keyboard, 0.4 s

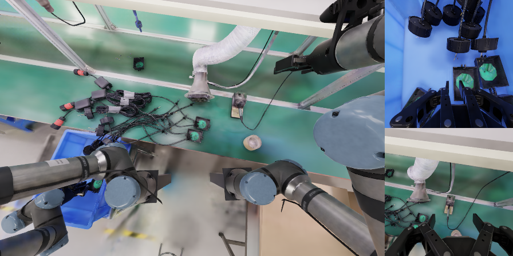R 315 335 306, -1 88 48, 100 0 2, 88. L -638 878 -77, 11 93 36, 96 -1 -27, 27. Camera 769, 1 95 31, 100 -2 0

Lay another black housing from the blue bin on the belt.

L> d1 f11 w2 x3
